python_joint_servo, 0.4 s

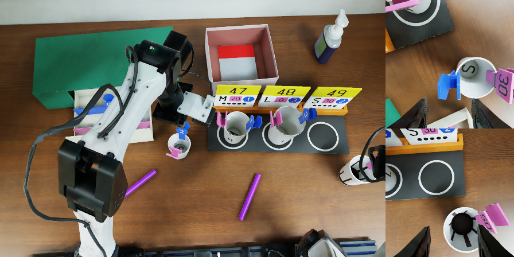R joints -51 64 60 -62 -24 -38, 212 -402 205, 56 -5 -83, -11 -99 -2, 38. L joints -26 116 108 -81 16 87, 333 41 155, -12 -25 -96, -93 37 2, 36. Camera 26 38 897, 35 -2 -93, -4 -100 1
right.servo_j([-0.887, 1.115, 1.049, -1.074, -0.410, -0.665])
right.gripper.move(0.038)
left.servo_j([-0.455, 2.030, 1.891, -1.422, 0.283, 1.525])
left.gripper.move(0.036)

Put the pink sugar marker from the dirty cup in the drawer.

right.servo_j([-1.060, 1.350, 1.139, -1.148, -0.534, -1.134])
left.gripper.move(0.037)
